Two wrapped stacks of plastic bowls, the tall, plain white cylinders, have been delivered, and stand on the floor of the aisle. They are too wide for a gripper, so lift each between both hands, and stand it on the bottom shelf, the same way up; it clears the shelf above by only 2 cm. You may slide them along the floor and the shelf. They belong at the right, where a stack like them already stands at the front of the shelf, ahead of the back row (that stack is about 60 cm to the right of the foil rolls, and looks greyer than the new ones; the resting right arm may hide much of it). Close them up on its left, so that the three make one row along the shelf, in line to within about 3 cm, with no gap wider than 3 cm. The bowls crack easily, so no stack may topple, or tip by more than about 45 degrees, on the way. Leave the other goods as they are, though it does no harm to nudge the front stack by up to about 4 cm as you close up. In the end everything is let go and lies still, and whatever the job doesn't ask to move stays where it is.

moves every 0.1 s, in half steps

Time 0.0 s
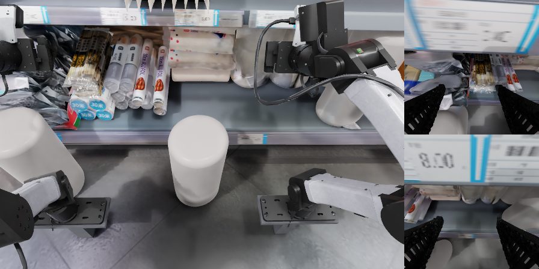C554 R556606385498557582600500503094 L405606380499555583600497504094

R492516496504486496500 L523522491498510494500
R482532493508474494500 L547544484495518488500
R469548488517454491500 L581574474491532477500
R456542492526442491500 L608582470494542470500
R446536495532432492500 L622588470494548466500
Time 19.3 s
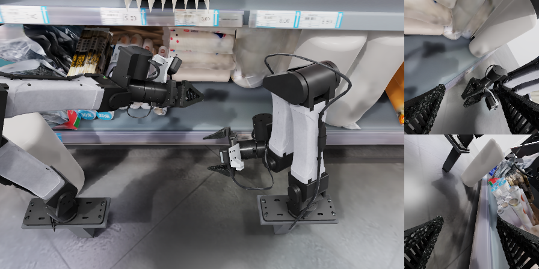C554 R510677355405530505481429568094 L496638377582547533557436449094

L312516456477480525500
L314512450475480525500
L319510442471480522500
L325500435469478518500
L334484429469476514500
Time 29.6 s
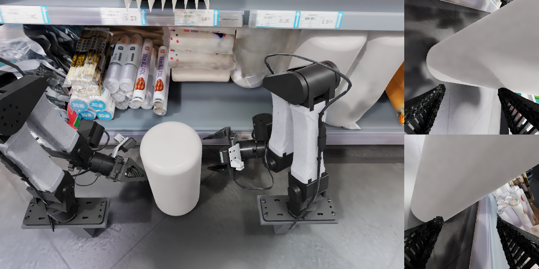C554 R510677355405530505481429568094 L465682336588548492541418460094

L529450522557524475500
L517464527539510480500
L514468529533506484500
L514470531531504484500
L512470533531504486500
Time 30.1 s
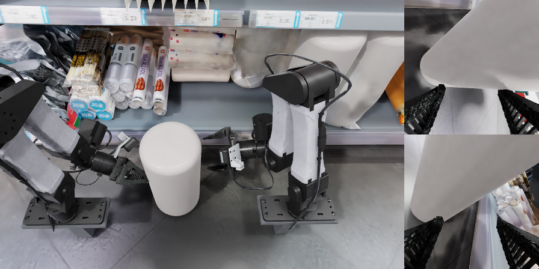C554 R510677355405530505481429568094 L467679335589544490533422447094

L510474531529504488500
L509478524523502489500
L509484523518502493500
L507490518512500495500
L503494514508500496500
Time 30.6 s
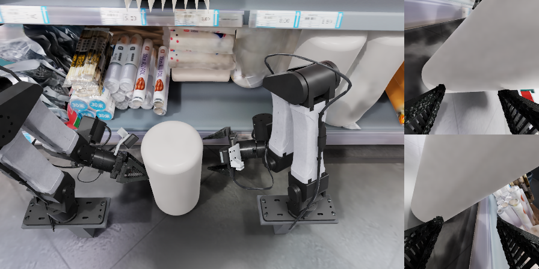C554 R510677355405530505481429568094 L468677338591540492527426438094

L501496510
L502498506
L500500504
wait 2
R491496487500494500500 L503498488492502504500
R481494473500490502500 L503496474484506505500
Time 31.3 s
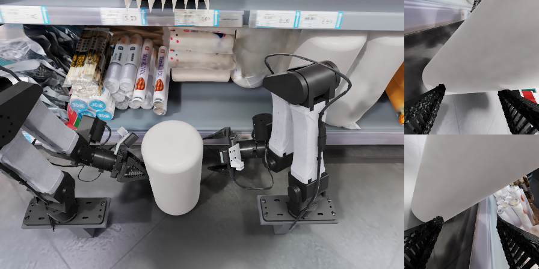C554 R510677355405530504481429568094 L469676338592540493526427437094

R470490454500482504500 L507492452474510507500
R461486442500476506500 L507492436463514510500
R462488456500484506500 L513496449467510510500
R463490472500492504500 L517502473474504509500
R469488482500494506500 L522496503488500503500
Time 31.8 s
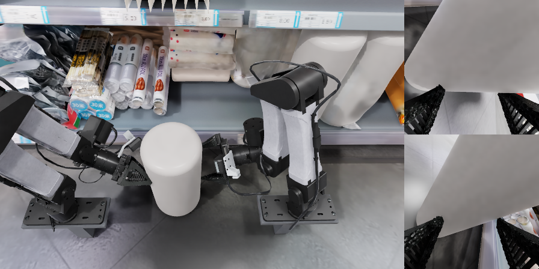C554 R504676345404528492473429565094 L471674331590540481523421443094

R469480486502494508500 L527490527504496498500
R471476484503490510500 L526484537514498495500
R471470480507484514500 L528476546521498491500
R469460480511482519500 L526470547523500487500
R467452480515480521500 L528464548525502483500
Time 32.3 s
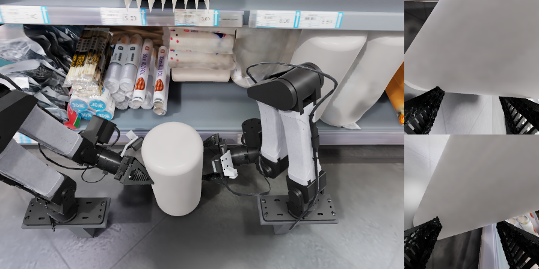C554 R502676346404529494475430566094 L473674331590539480524419446094

R467438482515480523500 L528450546527502483500
R469424482517480525500 L528436546527502481500
R471406484517482525500 L530414548529500482500
R475388485519482525500 L530398546531500482500
R479380485519484525500 L533388548531500482500
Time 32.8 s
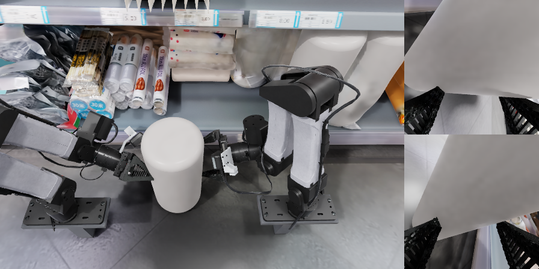C554 R502670347404528496477428566094 L473668333591539483524420445094

R483380485517484525500 L534386546529502482500
R485384487517484523500 L536390546527502483500
R487384489515482523500 L538388546527500483500
R491384489517482521500 L540388544527500481500
R492382492517482521500 L540386544527498481500
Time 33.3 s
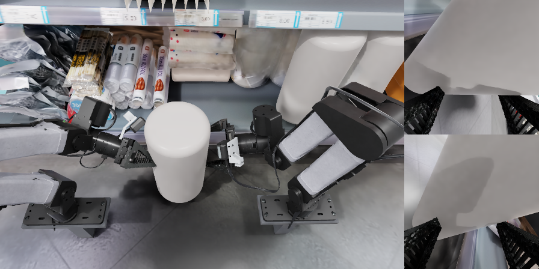C554 R506659349404526503482427566094 L476656337592538487524422443094

R494380492517482521500 L542384546527498479500
R496378494517480521500 L544382546527496479500
R502376494519482519500 L547378549527496477500
R506372494519482519500 L551374549529496478500
R514366495521486519500 L557366551531494474500
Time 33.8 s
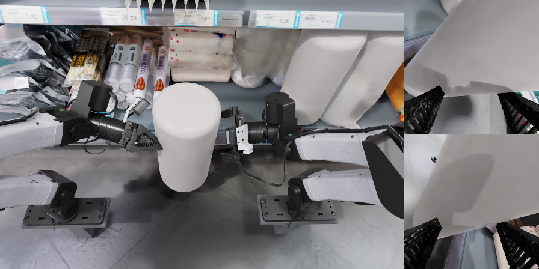C554 R510649353404525509487427567095 L480646342593536491524422442094

R522364495521490517500 L563360553532494472500
R526364491521492515500 L567362552532494468500
R531368488521496513500 L569366550530494464500
R533380480517500511500 L574376542526498461500
R538386472517504511500 L576384534522500459500
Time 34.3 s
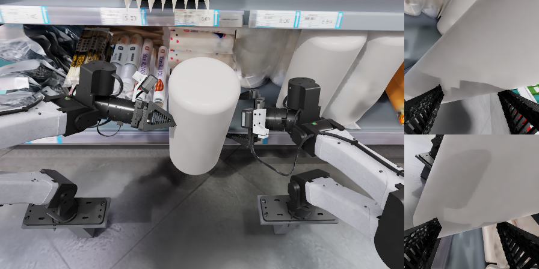C554 R521634358406524524499426567095 L490630351597526499520424438094

R524400465517498511500 L565398523520502463500
R510410462519492511500 L551408513520502467500
R498420462520488509500 L540420504517502473500
R496424462520488509500 L538424502517502475500
R496426462522488509500 L538426502519504475500
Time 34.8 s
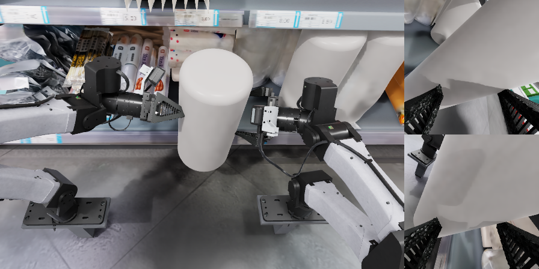C554 R526630357409525533505427568095 L495626353598518499514423438094

R494428466522486509500 L536428502519502477500
R488430467521484511500 L532430502519502477500
R484428469523480511500 L528430501519502479500
R484430471523480511500 L526432501521502479500
R482430471523480511500 L526432499521502479500
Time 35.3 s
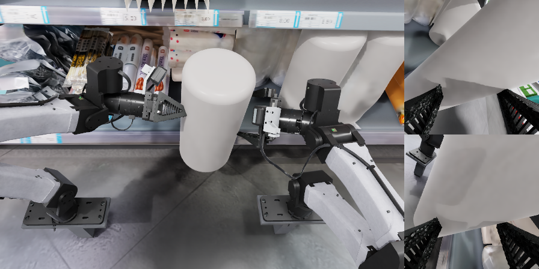C554 R527630356410526535506428569095 L496625353599517499513422438094

R482428471525478511500 L524432499521502479500
R482430471525478511500 L524432499521502479500
R482430471525478511500 L524434499521502479500
R482428469525478511500 L524434499521502481500
R482428471526480509500 L524436501521502479500
R481426475526480507500 L524438503519502477500
R483426481524482505500 L525444511519504475500
R485426487524482503500 L525448515517504473500
R492428508524488503500 L534452538518508471500
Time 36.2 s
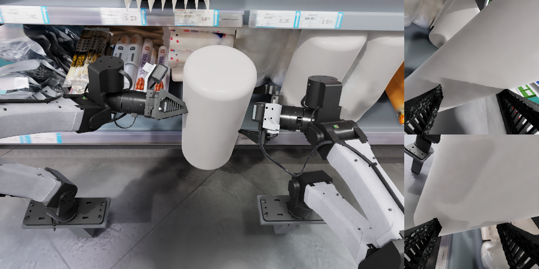C554 R529629358412529538507428569095 L497625356599514500511422439094

R499428526524492503500 L541452556515510473500
R495426514526488507500 L538448544517510475500
R497418522530490510500 L541438548519512475500
R496414530534490510500 L545434554521512475500
R495414528534488510500 L543434548523514477500
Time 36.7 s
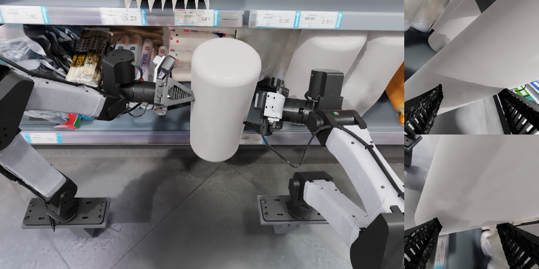C554 R534631367418534546512432572095 L502627368600509496504420441094

R494416538536490508500 L545440554521512477500
R494418542538490506500 L547444557521512477500
R492422534536490506500 L546444544521514477500
R492420542536492506500 L549442549519514477500
R494418546536494506500 L551442551519514477500
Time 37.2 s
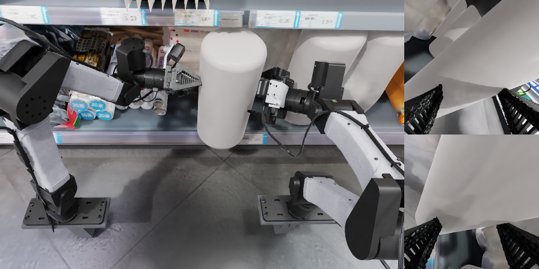C554 R539631378423535554518431571095 L507628381600504492498420441094

R490418542536492506500 L550442543519512479500
R492422546534494504500 L554446543517512481500
R489424550534494504500 L556450545515514481500
R488424543532492504500 L554452537515512481500
R484426537532490504500 L551456527513512483500
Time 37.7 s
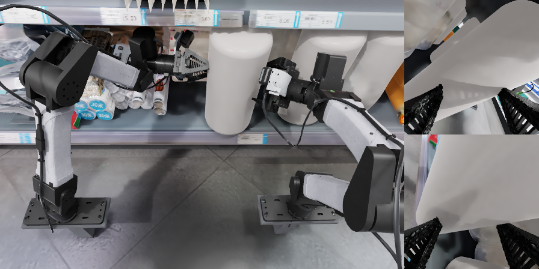C554 R544631388430536562524430567095 L512627395599499488492420440094

R480426531530488504500 L547456515513510485500
R477444519526488505500 L542476502509510488500
R474464507520486505500 L539498490504508492500
R474482495514486505500 L529514484502508496500
R478498493510488503500 L525526485498508500500
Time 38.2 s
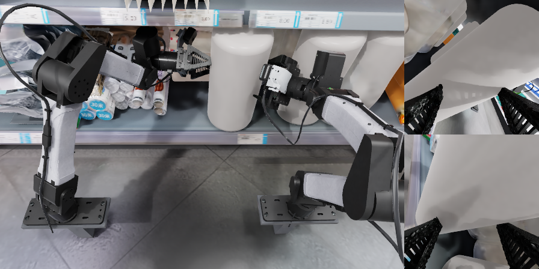C554 R545632392432536565526429566095 L514628400599496487489421440094

R490500495508492500500 L514526495498512506500
R502504496506498498500 L504524502499514512500
R512504493 L492522504499522518500
R523502487 L480522505499524522500
R518494459496504502500 L478538497499510518500
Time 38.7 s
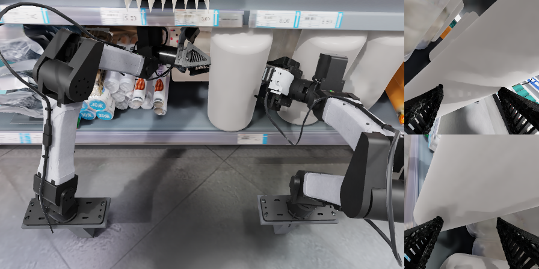C554 R548633392434535566526428564095 L513628400597502475486423438094

R508488430486510505500 L481554487499492510500
R492482415475516511500 L485568473505476510500
R490486419463524516500 L490560469517464511500
R494504422451532519500 L501536480535456514500
R496508418447536519500 L509520486545452514500
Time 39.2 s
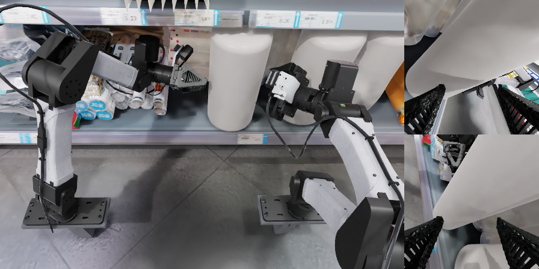C554 R547628378437537568536437568095 L509641393598511485499423437094

R502500416449540519500 L519522489547450519500
R506490418451542519500 L520536493543448522500
R512490429455540518500 L520544501539446526500
R515494435459538516500 L518544507537446528500
R520502457467530510500 L519522523531456518500
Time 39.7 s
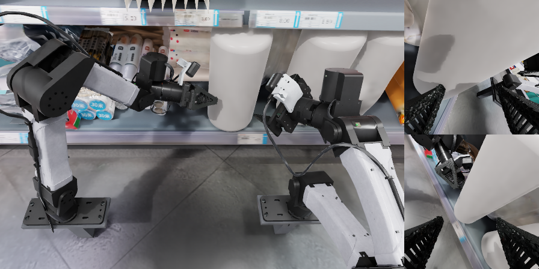C554 R545626365443546568552455573095 L514648386597524506520436426094

R519500475480522505500 L518500537528466509500
R517496489490516501500 L531486550522474503500
R512490493496512500500 L549484553518480501500
R510484495500510500500 L569482556516484499500
R510482497502508500500 L577494552510488501500
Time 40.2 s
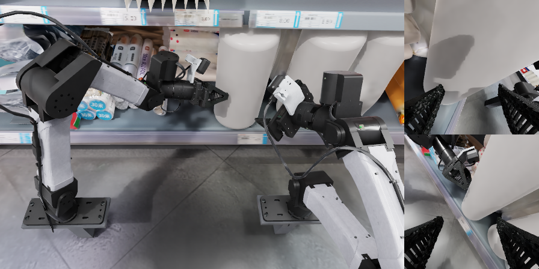C554 R547628362448552568558464573095 L521647390595526518530445422094

R506482496504506500500 L576506546506488502500
R502488496 L574512542502488502500
R500494498 L566518536500488504500
L558520531498490504500
L547522525496490506500
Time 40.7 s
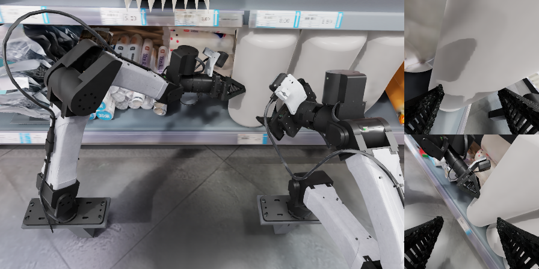C554 R547626362449551569560463571095 L535645397595523520529448420094

L539524520496490506500
L525526515494490506500
L515526513496490506500
L486520501496486506500
L463516488498484508500
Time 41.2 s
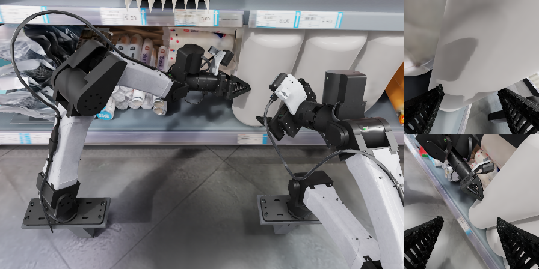C554 R547626362449551569560463571095 L537645398595525519529447420094

L446504469499480510500
L436476459504476506500
L444444465512476503500
L444440463514476501500
L440452463514474503500
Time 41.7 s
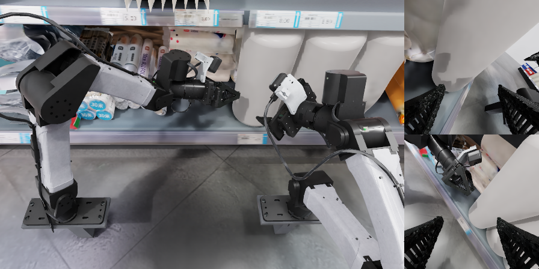C554 R547626362449551569560463571095 L527642387593528524536448422094

L438472465510474507500
L434474466510474507500
L430476468510474507500
L430484468510474507500
L432486468510474509500
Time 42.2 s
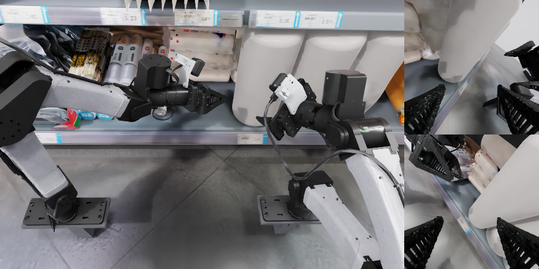C554 R547626362449551569560463571095 L516635378591527532541452423094

L437490471508474508500
L441496473506476508500
L447500481506478508500
L460512494503480510500
L464516496501480510500
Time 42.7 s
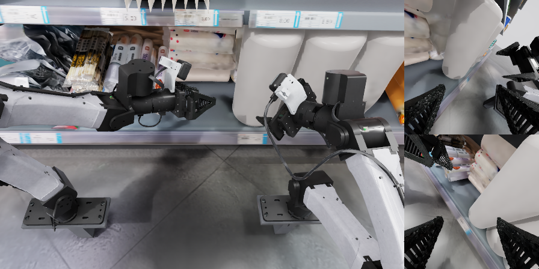C554 R547626362449551569560463571095 L508629371589525539546455423094

L468516496501482510500
L466514494502482508500
L466510496504482506500
L468512498504484506500
L468514498502484508500
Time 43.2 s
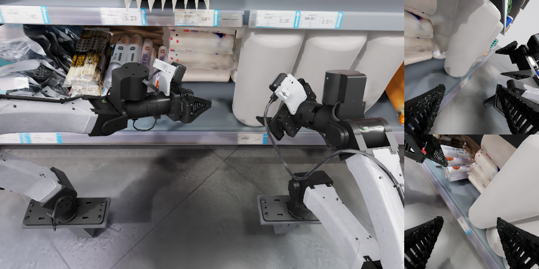C554 R547626362449551569560463571095 L505629368587526541549457424094

L470512498502484508500
L472512499502484506500
L476516503502486506500
L480520507502486506500
L481520509502486508500
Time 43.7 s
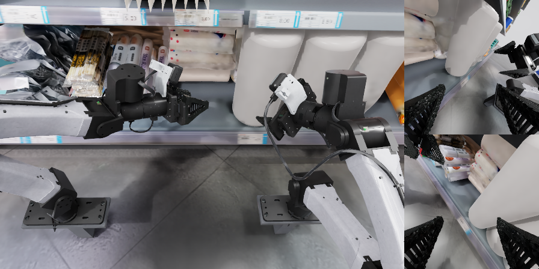C554 R547626362449551569560463571095 L503628366587526542549457424094

L483518509502486506500
L483516509502486506500
L485514509502488504500
L489506509502490504500
L494502508502494502500
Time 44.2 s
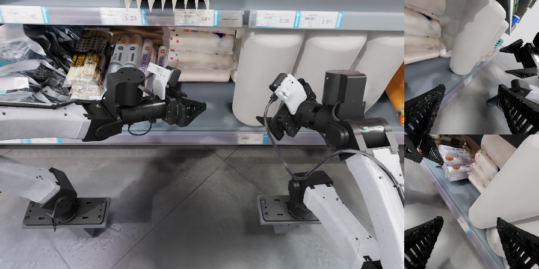C554 R547626362449551569560463571095 L501630367584528547555459427094

L498498504
hold
hold
hold
hold
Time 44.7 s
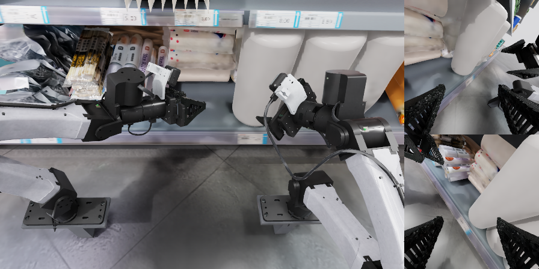C554 R547626362449551570560463571095 L501630368583528548556460428094

hold
hold
hold
hold
hold
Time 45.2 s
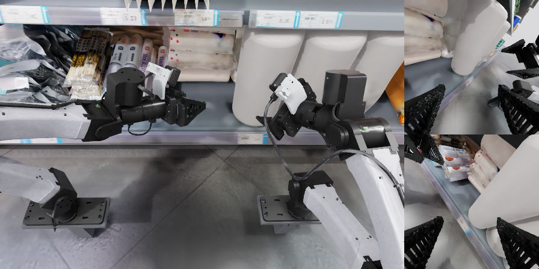C554 R547626362449551570560463571095 L501630368583528548556460428094

hold
hold
hold
hold
hold
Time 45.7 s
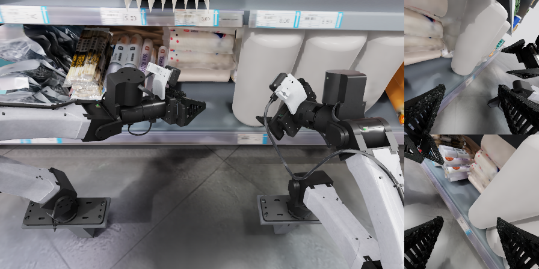C554 R547626362449551570560463571095 L501630368583528548556460428094

done
